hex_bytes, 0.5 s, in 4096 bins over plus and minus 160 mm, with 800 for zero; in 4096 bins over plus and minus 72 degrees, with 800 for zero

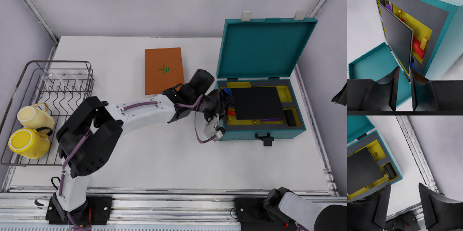R 469 470 263, 27 77 58, 90 1 -43, 54. L 194 606 338, 88 48 3, -48 88 -3, 19. Camera 728, 0 90 43, 100 0 0

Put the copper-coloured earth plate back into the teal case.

8008008008008008005D97F67967948047FF802C7B
